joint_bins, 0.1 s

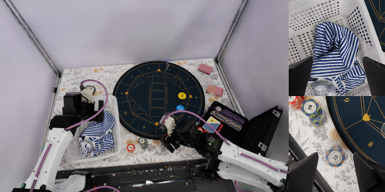R joints 52 49 34 -24 -1 0, 160 -93 129, 46 62 -64, 80 -61 -1, 62. L joints -9 67 58 -37 7 4, 306 245 185, 67 -22 -71, -28 -96 3, 88. Camera -101 15 930, 54 -3 -84, -9 -100 -2

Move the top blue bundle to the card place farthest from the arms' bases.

128 129 126 131 128 128 180 128 128 128 128 128 128 255
